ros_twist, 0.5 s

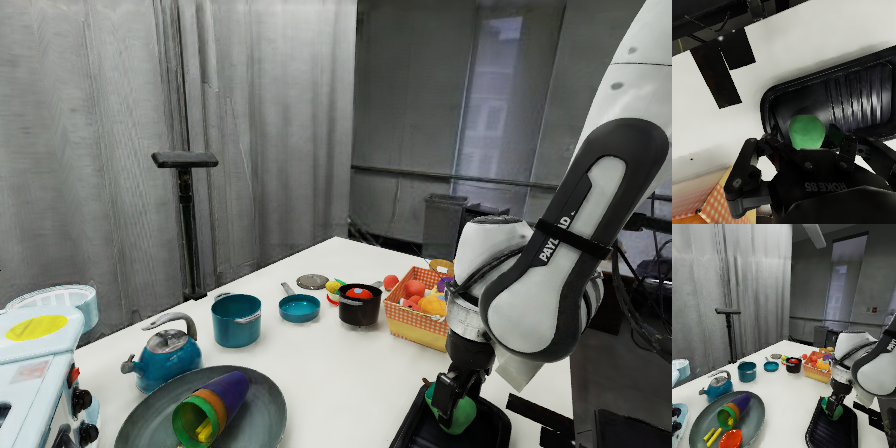R 398 -85 34, 0 -1 -100, 25 97 -1, 88. Camera 329 422 488, 54 -80 -27, -82 -57 5

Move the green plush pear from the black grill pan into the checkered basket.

twist: {linear: {x: 0.000, y: 0.000, z: 0.001}, angular: {x: 0.00, y: 0.00, z: 0.00}}
gripper: {position: 0.044}
